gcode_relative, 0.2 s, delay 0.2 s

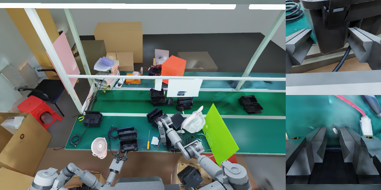R 519 -243 17, -1 -21 -98, 100 -2 0, 20. L 440 162 32, 91 -27 -32, -28 -96 0, 54. Camera -114 -7 1389, 69 -2 -73, -4 -100 0

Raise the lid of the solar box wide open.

T1 G91 G1 X1.6 Y-1.1 Z2.2 A0.0 B0.0 C0.0 S21.9
T2 G91 G1 X0.0 Y0.0 Z0.0 A0.0 B0.0 C0.0 S46.0
